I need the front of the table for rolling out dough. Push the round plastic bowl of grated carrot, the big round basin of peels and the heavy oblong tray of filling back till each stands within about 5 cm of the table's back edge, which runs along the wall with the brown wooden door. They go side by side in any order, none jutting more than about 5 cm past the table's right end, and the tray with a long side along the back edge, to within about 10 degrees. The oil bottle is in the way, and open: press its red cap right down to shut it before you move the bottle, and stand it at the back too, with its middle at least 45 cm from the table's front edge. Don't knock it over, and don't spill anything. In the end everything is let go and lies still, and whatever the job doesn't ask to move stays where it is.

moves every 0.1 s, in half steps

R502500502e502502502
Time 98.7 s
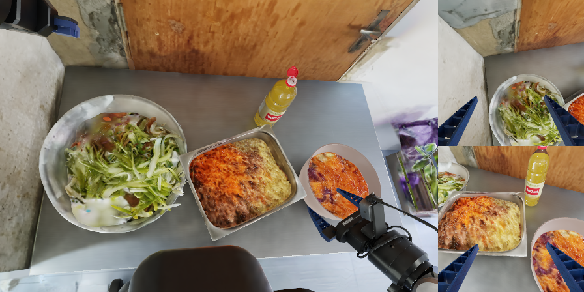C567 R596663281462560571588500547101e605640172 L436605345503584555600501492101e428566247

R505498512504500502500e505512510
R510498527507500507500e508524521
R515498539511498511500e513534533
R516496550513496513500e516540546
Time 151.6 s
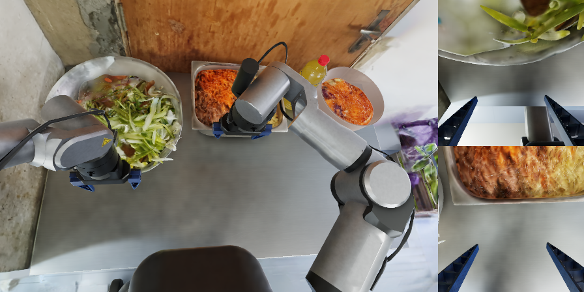C567 R541678327500600509600500504100e586608277 L456688288502599484600500509102e420581259

hold
hold
hold
hold
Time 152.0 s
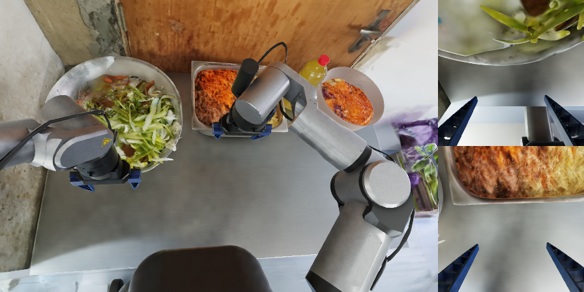C567 R541679327500600508600500504100e586608277 L456688288502599484600500509102e420581259

hold
hold
hold
hold
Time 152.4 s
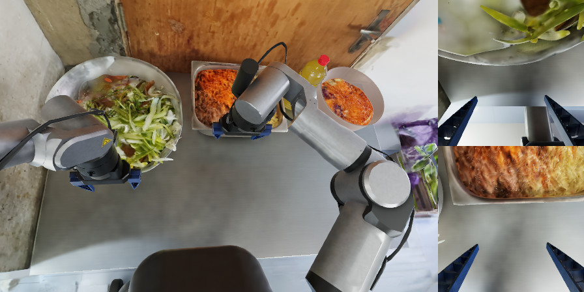C567 R541679327500600508600500504100e586608277 L456688288502599484600500509102e420581259

hold
hold
hold
hold
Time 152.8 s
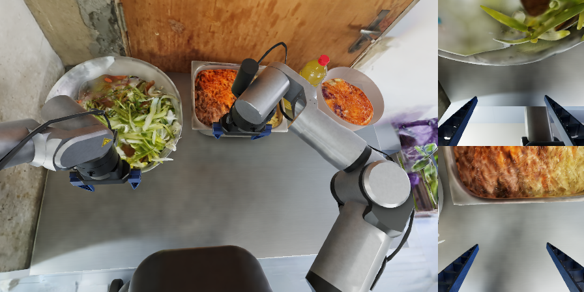C567 R541679327499600508600500504100e586608277 L456688288502599484600500509102e420581259

done
